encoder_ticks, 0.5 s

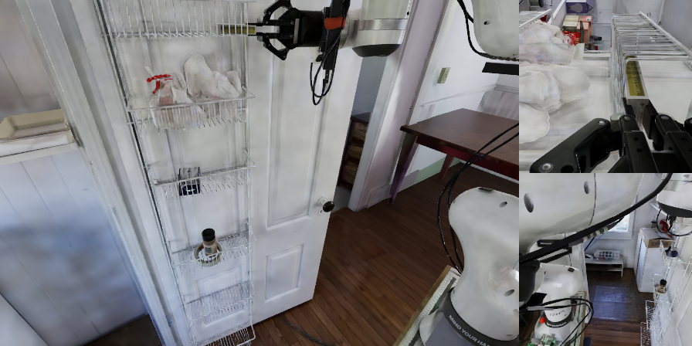R joints 77 -47 -58 -122 54 149 -3, 583 138 633, 46 89 0, -1 0 100, 14. Camera 67 536 647, 66 -54 -52, -63 -77 0
2925,1515,1388,662,2662,3742,2016,14

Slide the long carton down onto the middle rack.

2831,1433,1465,575,2682,3833,2008,0
